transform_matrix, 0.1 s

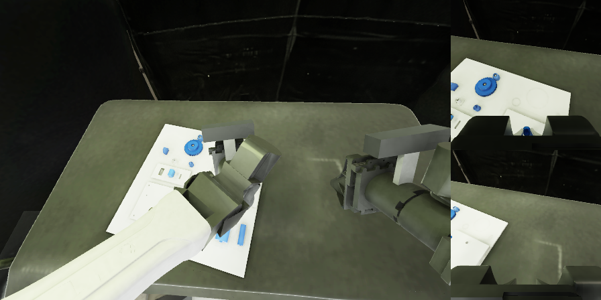R 332 -248 159, 77 12 -62, 16 -99 1, 30. L 404 -19 106, 81 7 -58, 10 -99 3, 9. Camera 189 -28 543, 51 5 -86, 1 -100 -5
right matrix: 0.613 0.158 0.775 0.332 0.103 -0.987 0.120 -0.248 0.784 0.007 -0.621 0.159; gripper: 0.030
left matrix: 0.580 0.099 0.809 0.404 0.078 -0.995 0.065 -0.019 0.811 0.026 -0.585 0.106; gripper: 0.009

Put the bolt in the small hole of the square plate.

left matrix: 0.627 0.023 0.779 0.387 0.016 -1.000 0.016 0.030 0.779 0.003 -0.627 0.123; gripper: 0.000
